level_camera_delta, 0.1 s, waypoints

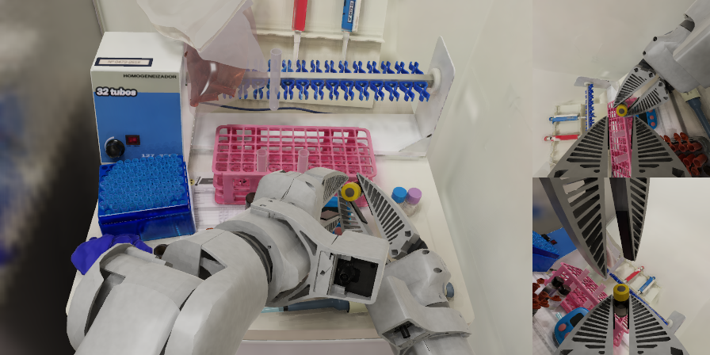R 127 498 420, -31 -12 94, 74 -66 16, 23. L 87 451 368, 42 55 72, -13 82 -55, 38. Camera 612, 1 75 66, 100 -2 0

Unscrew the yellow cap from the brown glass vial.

R494494503508499495496 L504503502500500499502
